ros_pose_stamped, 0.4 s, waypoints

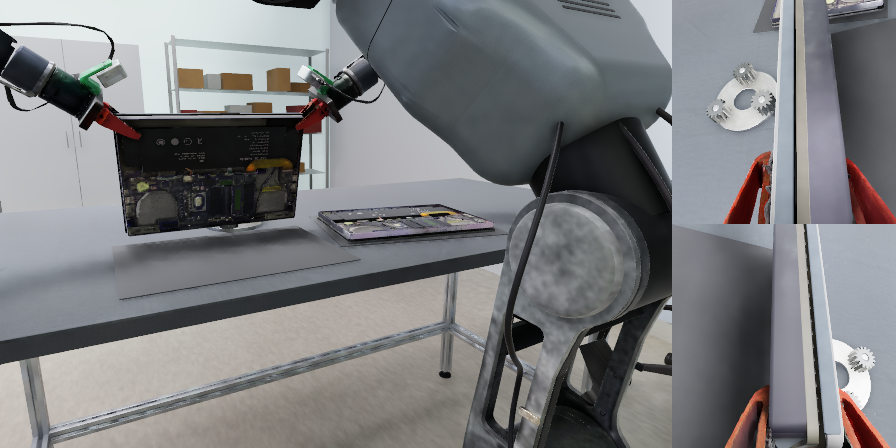R 363 51 243, 23 79 -57, 95 -5 31, 23. L 378 373 231, 14 -83 -54, -95 4 -31, 22. Camera -509 451 254, 85 -48 -23, -49 -87 0
right_pose: {position: {x: 0.3626, y: 0.0507, z: 0.2431}, orientation: {x: -0.593, y: -0.659, z: -0.417, w: 0.202}}
right_gripper: {position: 0.0226}
left_pose: {position: {x: 0.3785, y: 0.3728, z: 0.2312}, orientation: {x: 0.555, y: -0.681, z: 0.416, w: 0.234}}
left_gripper: {position: 0.0222}

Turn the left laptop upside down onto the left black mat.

right_pose: {position: {x: 0.3336, y: 0.0564, z: 0.2546}, orientation: {x: -0.601, y: -0.651, z: -0.399, w: 0.236}}
right_gripper: {position: 0.0076}
left_pose: {position: {x: 0.3507, y: 0.3769, z: 0.2467}, orientation: {x: 0.568, y: -0.671, z: 0.398, w: 0.261}}
left_gripper: {position: 0.0075}
